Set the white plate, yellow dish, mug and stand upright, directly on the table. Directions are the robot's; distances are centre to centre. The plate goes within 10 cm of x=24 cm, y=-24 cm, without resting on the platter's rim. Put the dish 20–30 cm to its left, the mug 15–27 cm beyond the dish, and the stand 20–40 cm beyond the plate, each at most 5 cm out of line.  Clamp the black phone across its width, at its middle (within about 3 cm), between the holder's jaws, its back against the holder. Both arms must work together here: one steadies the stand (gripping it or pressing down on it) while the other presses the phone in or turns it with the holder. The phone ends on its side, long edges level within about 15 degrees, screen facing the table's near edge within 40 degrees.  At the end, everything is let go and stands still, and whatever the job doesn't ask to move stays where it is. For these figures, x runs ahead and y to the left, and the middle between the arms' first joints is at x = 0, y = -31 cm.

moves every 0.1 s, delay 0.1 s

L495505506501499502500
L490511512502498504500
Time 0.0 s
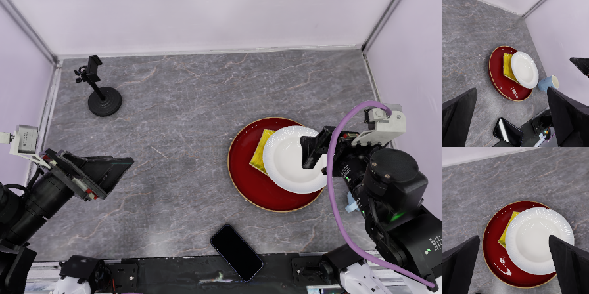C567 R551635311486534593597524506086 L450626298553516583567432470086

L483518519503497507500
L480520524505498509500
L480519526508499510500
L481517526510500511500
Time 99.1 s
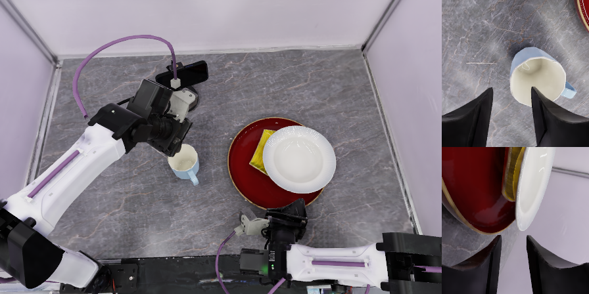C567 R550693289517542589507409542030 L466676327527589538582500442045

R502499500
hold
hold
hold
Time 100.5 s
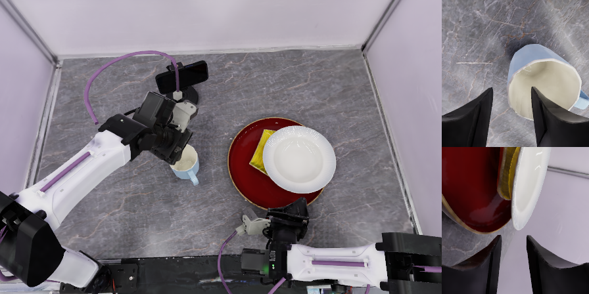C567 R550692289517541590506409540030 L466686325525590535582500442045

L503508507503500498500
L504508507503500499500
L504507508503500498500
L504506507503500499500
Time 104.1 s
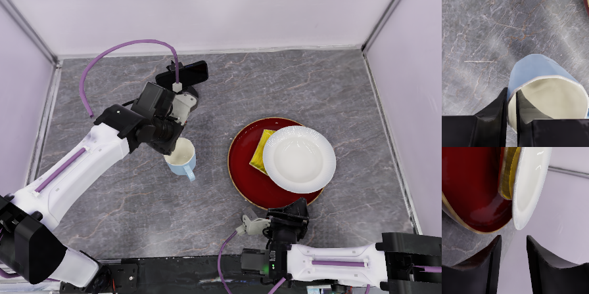C567 R550692289517541590506409541030 L466679326524590536582501443008

L502494501
L502498500
L502501501
L502502501
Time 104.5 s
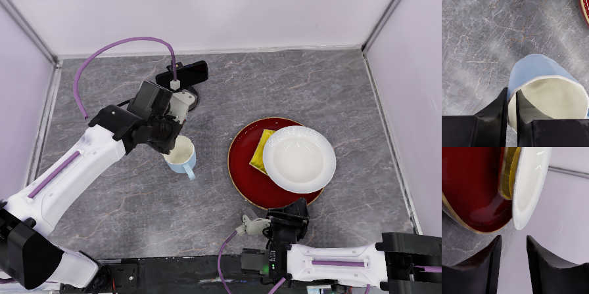C567 R550692289517541590506409541030 L466677326526589538582501443008

L501502501
L501502501
L501502501
L501502501
L500502501
L500503501
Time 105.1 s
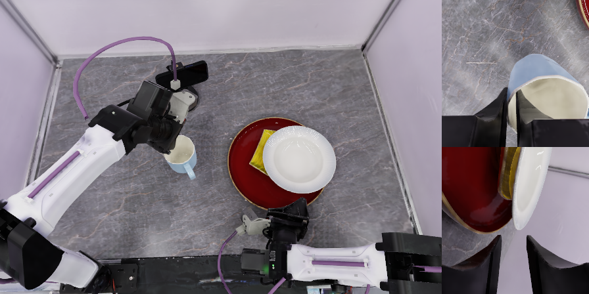C567 R550692289517541590506409541030 L466676327526589538582500442008

L500503500
L500503499
L499503499
L491503504499497501493
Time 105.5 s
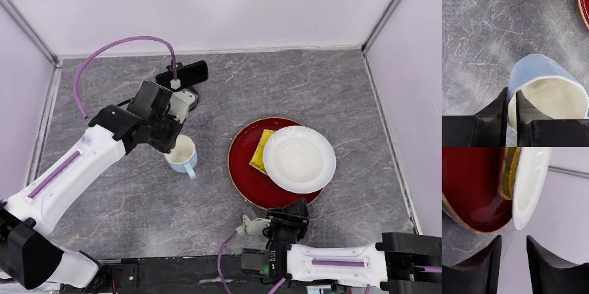C567 R550692289517541590506409541030 L466676327527588538582500442008

L482502510499495501493
L471501517499492501493
L462501523499489501493
L458500526499488501493
L459499526499489501493
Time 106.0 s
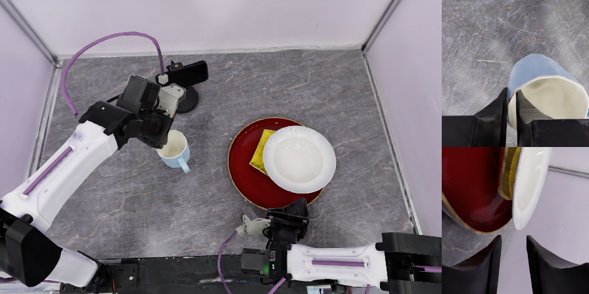C567 R550692289517541590506409541030 L457676332523588541588500452008

L461499526499490501493
L461500525498491502493
L461501524497491502493
L461502523497491502493
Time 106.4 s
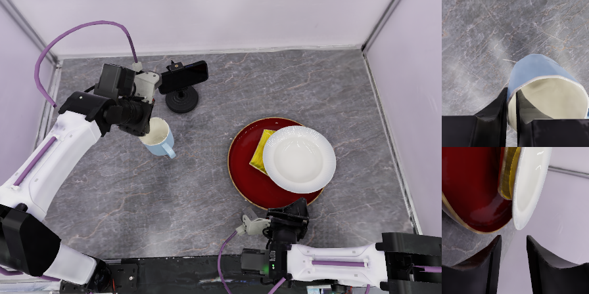C567 R550692289517541590506409541030 L445675340518588545593500463008

L460502522497491501493
L460503521497491501493
L459503522497491501493
L460503522497491501493
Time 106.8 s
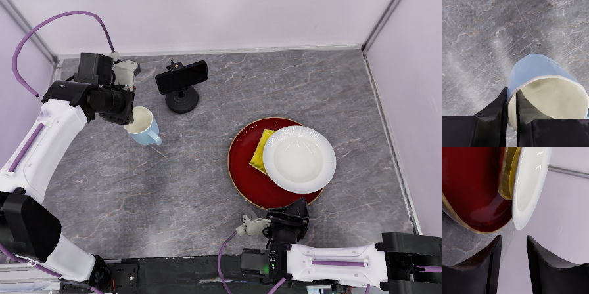C567 R550692289517541590506409541030 L433675347512588546597500474008

L460504522497491501493
L460504521497490501493
L460504521497490501493
L459504520497490501493
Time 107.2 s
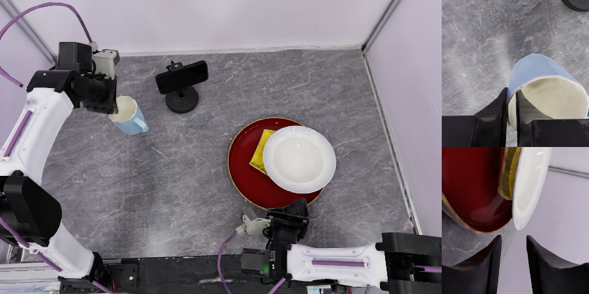C567 R550692289517541590506409541030 L421675355507588548599500485008

L459505520496490501493
L458506520496489501493
L458507519496489500493
L458507518496488500493
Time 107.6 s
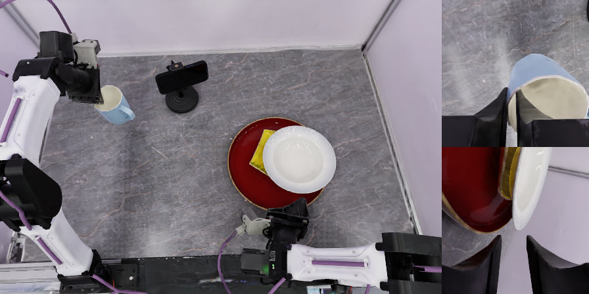C567 R550692289517541590506409541030 L409675363502587549600500495008

L458510517496487500493
L459511517496487500493
L470511509496490500493
L476518504495492501493
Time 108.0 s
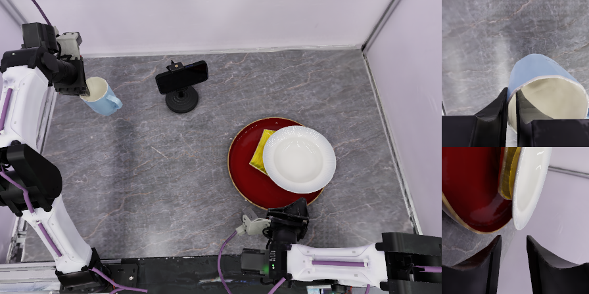C567 R550692289517541590506409541030 L397677370498587549600499505008

L481522500495493501493
L483524502496494501493
L484525502497494501493
L485524502498495501493
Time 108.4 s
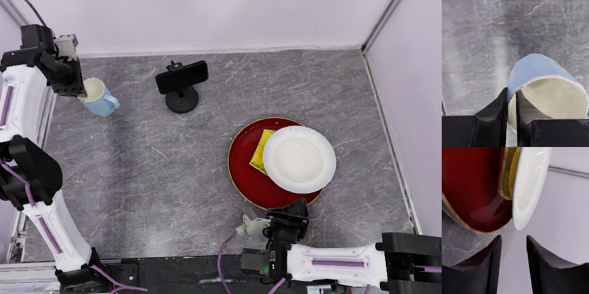C567 R550692289517541590506409541030 L395682370497589546600499508008

L488523500499496502493
L490524498498496502493
L491523496497497501493
L491518497498497501493
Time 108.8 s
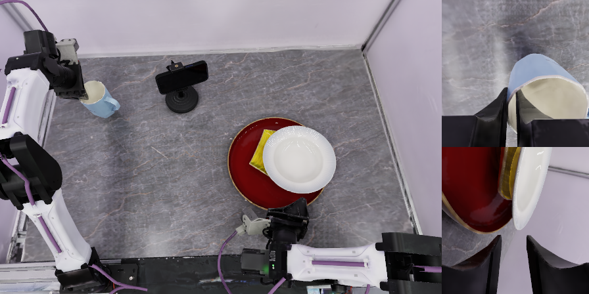C567 R550692289517541590506409541030 L394686370497589546600499509008

L491517498498497502493
L491518497498497501493
L492516496497497501493
L492514496497497501493
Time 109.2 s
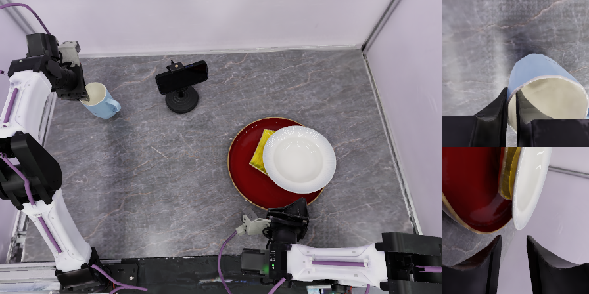C567 R550692289517541590506409541030 L394688371497588547600499509008

L492512495497497501493
L492512495497497501493
L492512495497497501493
L492511495497497501493
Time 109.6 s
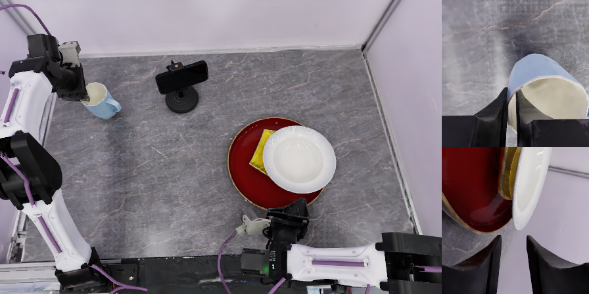C567 R550692289517541590506409541030 L393689371496588547600499510008

L494508496498497501493
L496506498
L499504499
L501502500
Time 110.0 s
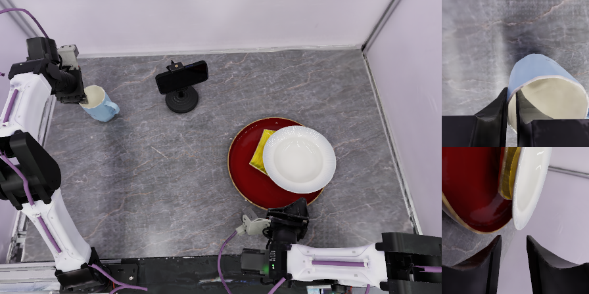C567 R550692289517541590506409541030 L392691370494589546599500513008

hold
hold
hold
L501502500
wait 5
L500501499499501500539
L500501499499501500539
L500502499499501500533
L501502496
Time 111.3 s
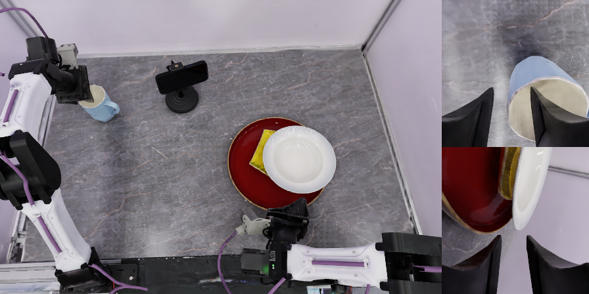C567 R550692289517541590506409541030 L391690371494588547599500513045

L501503496
L501503496
L500503496
L500492496
L500482496
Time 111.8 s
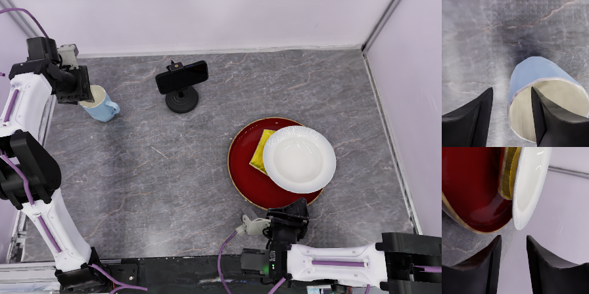C567 R550692289517541590506409541030 L392691371494589546599500513045

L501467498
L500453501
L500450494503500501487
L501454483502499501487
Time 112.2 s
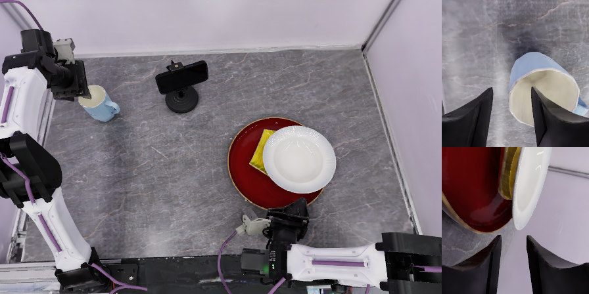C567 R550692289517541590506409541030 L391681372494588547599500513042

L502464468502498501491
L502459461506497501500
L502453457510496502500
L499448465515495503500
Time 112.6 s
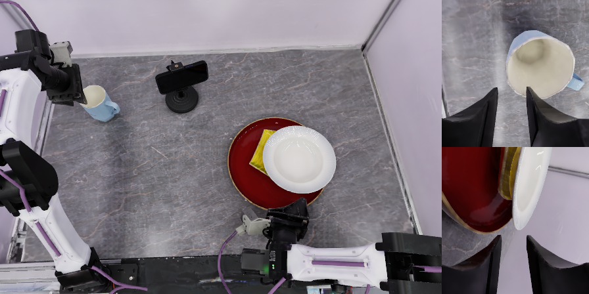C567 R550692289517541590506409541030 L394678359495591542599499513033

L496452470516494504500
L494459470515493504500
L494464469514493503500
L494465468514493503500
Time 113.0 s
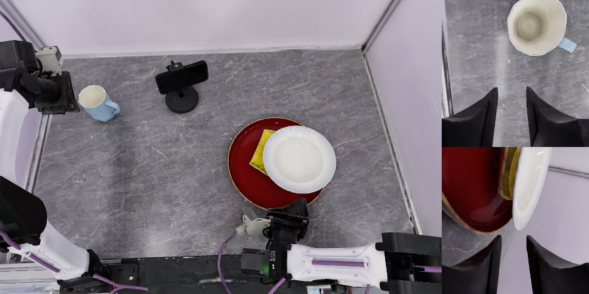C567 R550692289517541590506409541030 L395669348491586550599501516033

L495463468514493503500
L495463468514492503500
L496464468514493503500
L495467467513493503500
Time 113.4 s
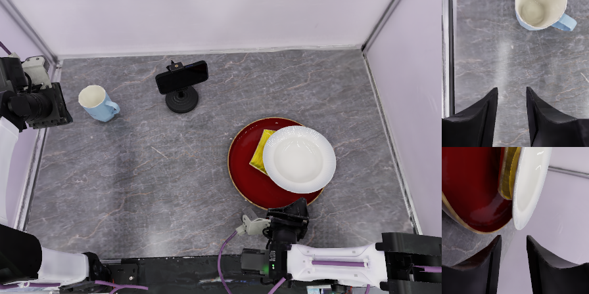C567 R550692289517541590506409541030 L396662336487581557598502520033

L495468466513493503500
L496469465513493502500
L496470464512493502500
L497471464511493502500
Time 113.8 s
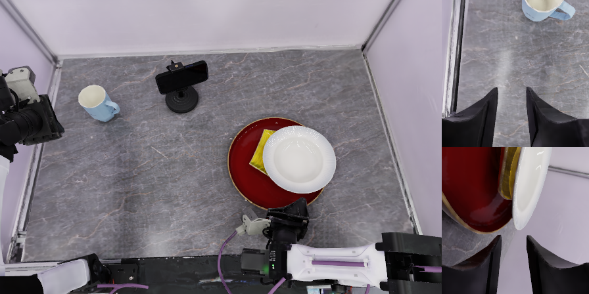C567 R550692289517541590506409541030 L396654325483575564597502524033

L497473462510493502500
L498477460508493502500
L498479458508493501500
L498480458507493501500
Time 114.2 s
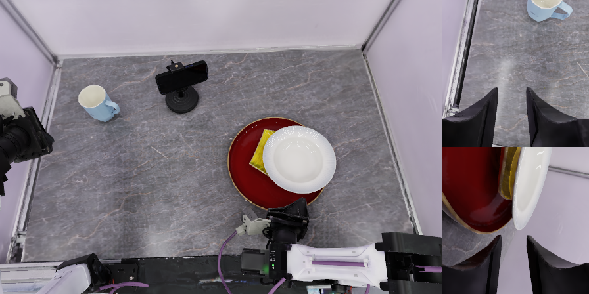C567 R550692289517541590506409541030 L396646314478567570596502529033

L498487470505494500500
L499489472504495500500
L500492475503495500500
L499492474503495500500
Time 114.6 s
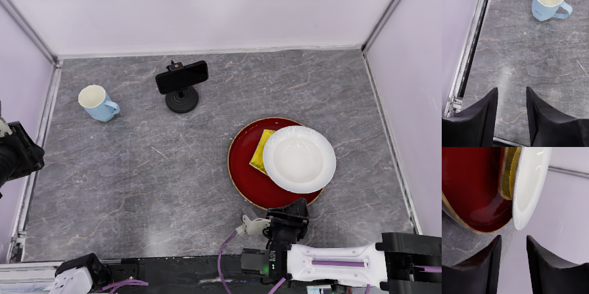C567 R550692289517541590506409541030 L396642306474563573595501533033

L500492480503496500500
L499493483503496500500
L499494486503497500500
L499494486503497500500
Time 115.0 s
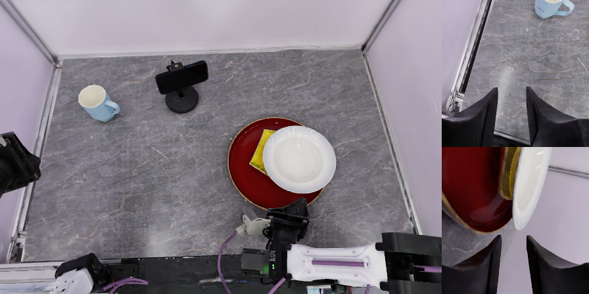C567 R550692289517541590506409541030 L397640300472562574594501535033

L499493486504497500500
L500493487503498500500
L500494489503498500500
L501494490
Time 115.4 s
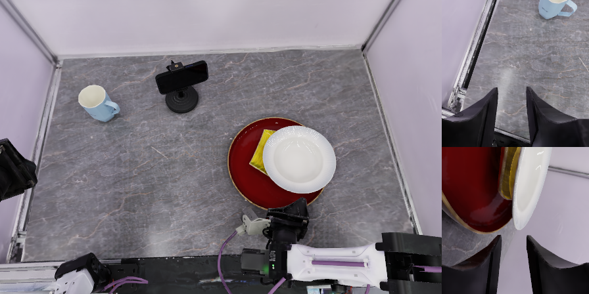C567 R550692289517541590506409541030 L396638297469560574593501538033

L502493491503499500500
L502493493
L501493496503500500500
L501494498
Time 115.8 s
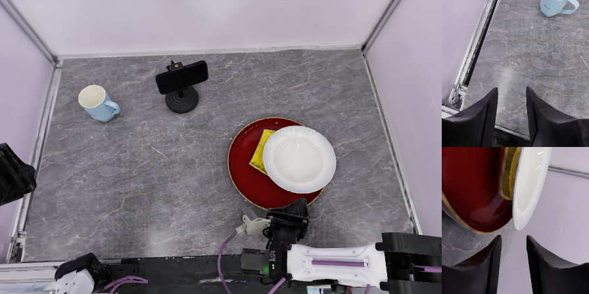C567 R550692289517541590506409541030 L396638295469560574592501538033

L500494499
L501493499503500500500
L501494499503500500500
L501494499
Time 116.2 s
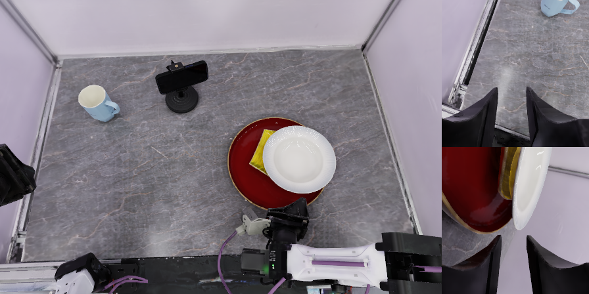C567 R550692289517541590506409541030 L396638295469560574592501539033

L501494499
L500495500
L500496501
L500497501
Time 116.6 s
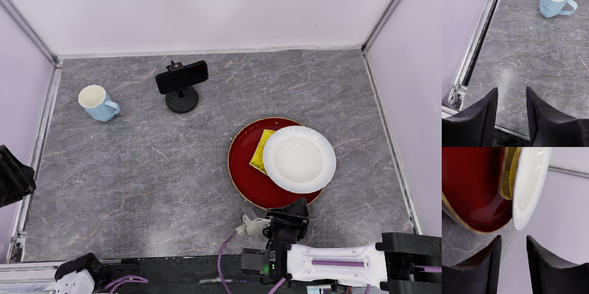C567 R550692289517541590506409541030 L397638294469559574592500538033

L500497501
L500497501
L500497501
L500497501
L500497501
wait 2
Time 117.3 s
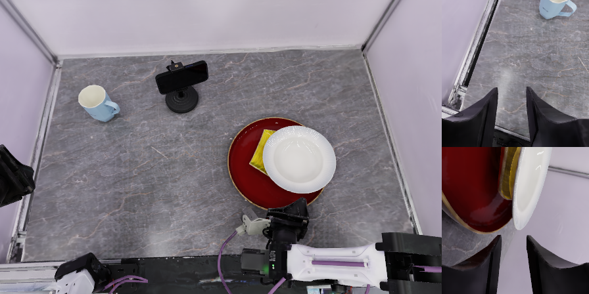C567 R550692289517541590506409541030 L397637294469558575592500538033

hold
hold
R501502506
R502504511
R505506518
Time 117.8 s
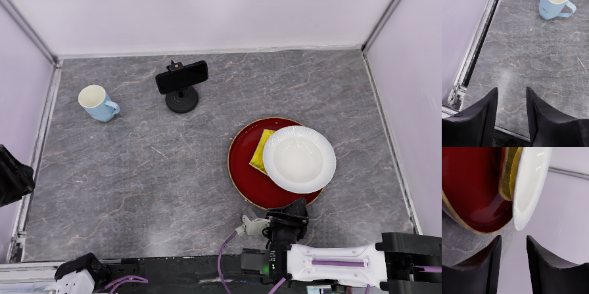C567 R551693290517542589505409541030 L397637294469558575592500539033

R504506523
R499503518
R495503518502498502500
R493503518502497502500
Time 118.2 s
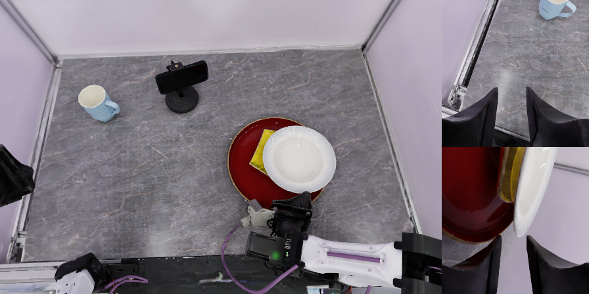C567 R553695295519542589504409542030 L397637294469558575592500539033

R496504518501498502500
R496501514501499503500
R492500513501498504500
R493501512501498504500
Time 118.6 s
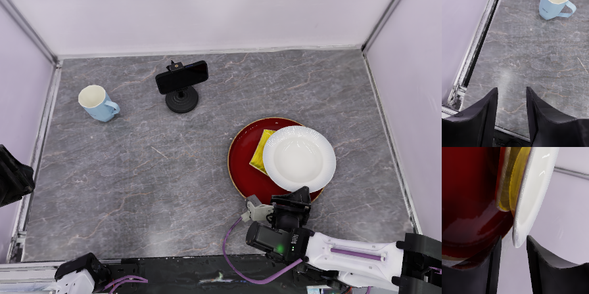C567 R554696299519541589503409541030 L397637294469558575592500539033

R497503511500499504500
R497503511500499504500
R496503512501499504500
R496502511501499505500
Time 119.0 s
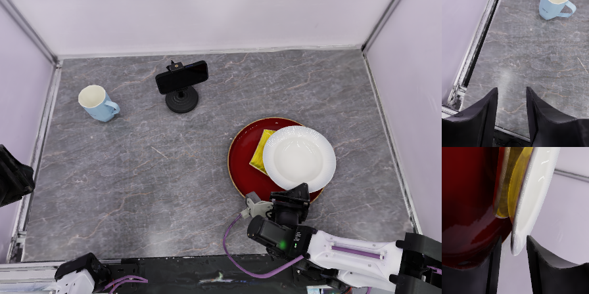C567 R554697301519541589503409542030 L397637294469558575592500539033

R495502508501499504500
R494501505500499504500
R495501504500499504500
R496501503500499503500
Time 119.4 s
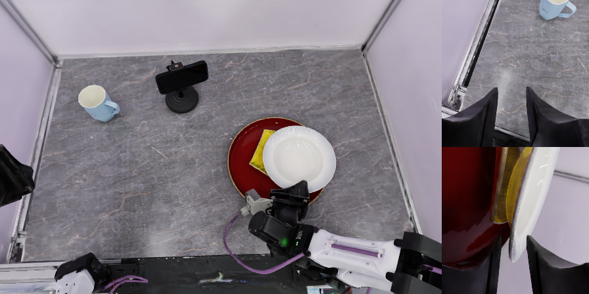C567 R554698302518541589503409541030 L397636294468558575592500539033

R496501503500499504500
R497501502500500503500
hold
hold
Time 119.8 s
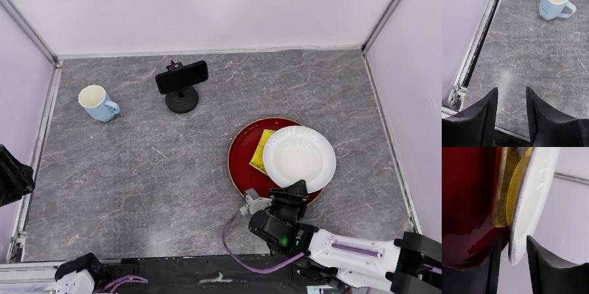C567 R553698303517542589505409542030 L397636294468558575592500539033

hold
R501500500500500501469
R501500500500500500469
R501500500501500500481
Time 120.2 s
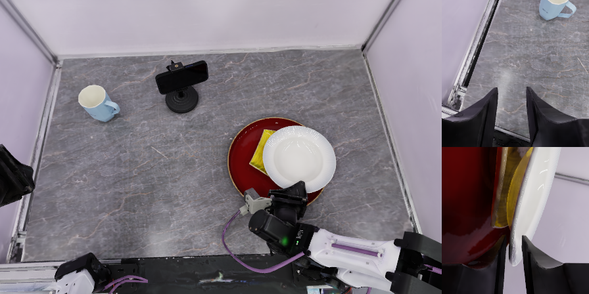C567 R553697303517541590506409541005 L397636294468558575592500539033

R500502499499499500495
R500502499499499500495
R500502499499500500495
R500494499501500500495
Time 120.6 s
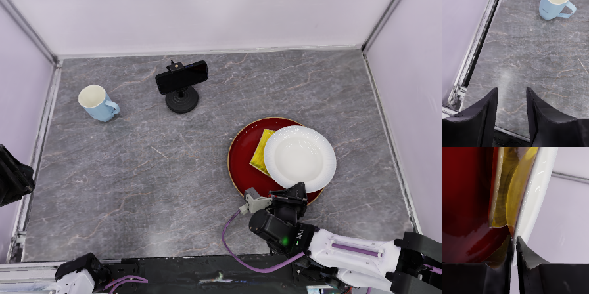C567 R553697303517541590506409540005 L397636294468558575592500539033

R500487499502500499495
R500477499505500499495
R500469500507500498495
R500461501509501497495
R500452503513502496495
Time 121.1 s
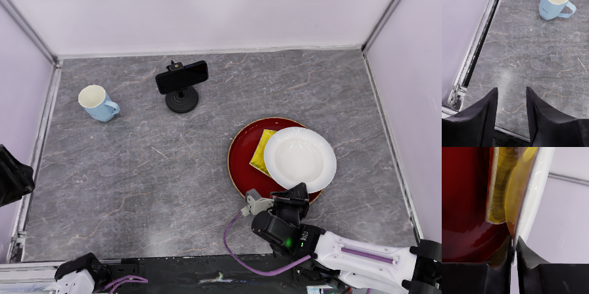C567 R554695302514542589505409542005 L397636294468558575592500539033

R499455505513504497495
R498459506513504497495
R499464506513506498495
R501467506513506498495
